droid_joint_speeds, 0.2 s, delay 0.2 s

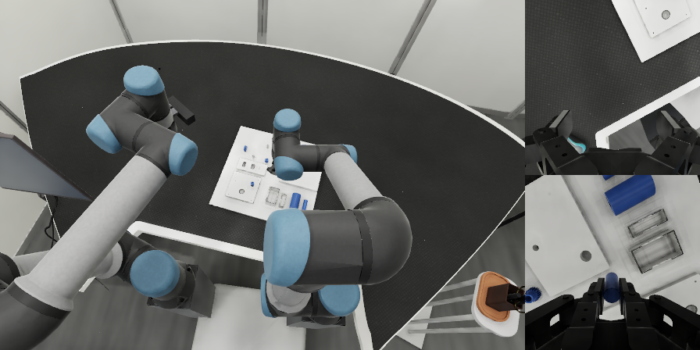R joints -174 -87 125 -128 -90 134, 414 -72 102, -1 0 -100, -79 62 1, 15. L joints -203 -116 117 -89 -90 17, 326 259 295, -3 2 -100, -64 -77 0, 85. Camera -124 -36 1061, 47 2 -88, 9 -100 2

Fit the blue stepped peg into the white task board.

[0.56, 0.21, -0.09, -0.10, 0.01, 1.25, 1.00, 0.00, 0.00, 0.00, 0.00, 0.00, 0.00, 0.00]
